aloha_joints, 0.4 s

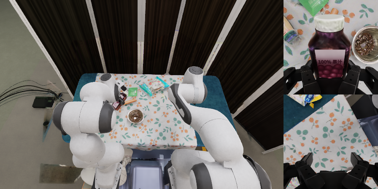R joints -3 -35 9 -150 5 116 78, 359 -209 303, 0 -2 -100, -86 51 -1, 80. L joints 11 -4 -12 -151 -18 151 9, 446 231 143, 9 -14 -99, -64 -77 5, 57. Camera -169 35 1176, 56 2 -83, 6 -100 2
[0.195, -0.073, -0.214, -2.633, -0.313, 2.631, 0.153, 0.68, -0.054, -0.604, 0.160, -2.620, 0.084, 2.024, 1.364, 0.94]

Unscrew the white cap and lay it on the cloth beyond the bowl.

[0.058, -0.129, -0.235, -2.712, -0.638, 2.753, 0.436, 0.21, -0.072, -0.551, 0.192, -2.596, 0.112, 2.053, 1.484, 0.94]
